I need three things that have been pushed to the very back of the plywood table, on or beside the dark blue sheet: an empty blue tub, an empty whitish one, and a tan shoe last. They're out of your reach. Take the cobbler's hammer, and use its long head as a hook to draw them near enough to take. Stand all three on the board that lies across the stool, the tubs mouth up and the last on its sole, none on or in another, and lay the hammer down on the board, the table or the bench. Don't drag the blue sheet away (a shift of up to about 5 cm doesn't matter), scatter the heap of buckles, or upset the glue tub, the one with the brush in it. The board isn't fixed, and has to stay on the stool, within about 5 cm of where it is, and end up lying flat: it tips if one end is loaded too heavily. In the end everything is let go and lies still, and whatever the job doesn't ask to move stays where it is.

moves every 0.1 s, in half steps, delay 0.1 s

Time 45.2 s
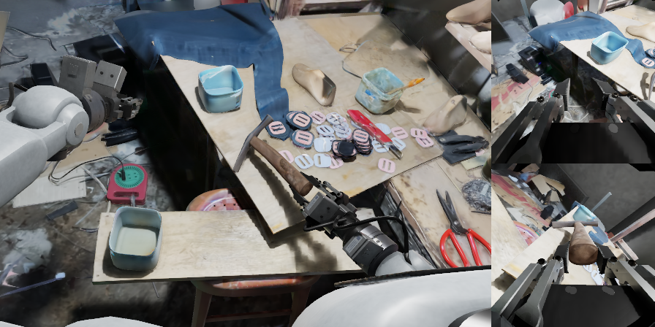C554 R541686373448525582558439555036e632654238 L453667408522562575596500472037e408592272

R502536498483508533490
R501540496483508533490e487504496
R501544494482508531490e492502501
R497546492482506531490
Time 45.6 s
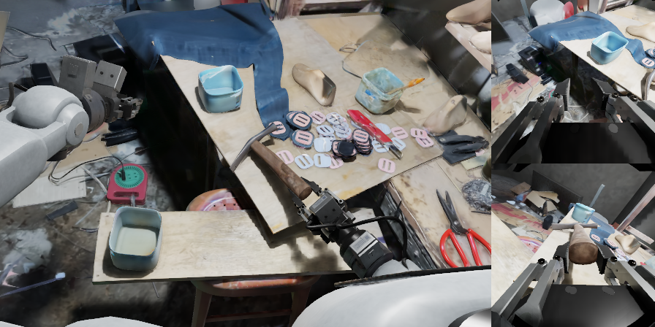C554 R542691374449521583574462555036e627655235 L453667408522562575596500472037e408592272

R495548493482504529490
R497544494485504524490
R499538496489504520490e506502511
R499528496491502509490e518500516
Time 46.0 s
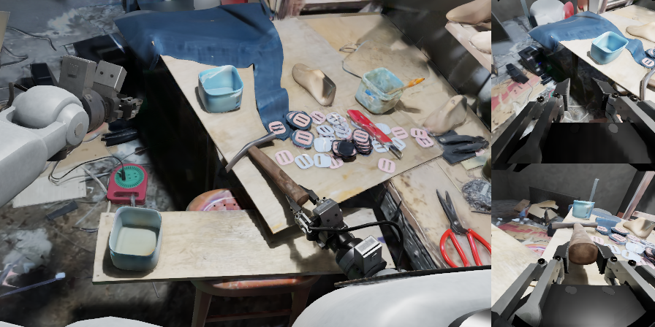C554 R541697373448518584582484554036e624656235 L453667408522562575596500472037e408592272

R499524494493500505490
R497522494493500509490
R497526492494500511490
R497526494492500511490e510500513
